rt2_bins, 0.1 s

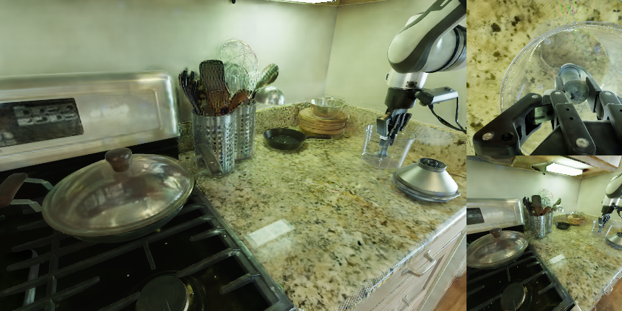R 569 -240 70, 0 0 -100, 0 100 0, 28. Camera 197 504 366, 79 -42 -45, -47 -88 0

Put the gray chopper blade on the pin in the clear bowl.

0 128 128 128 128 128 128 121
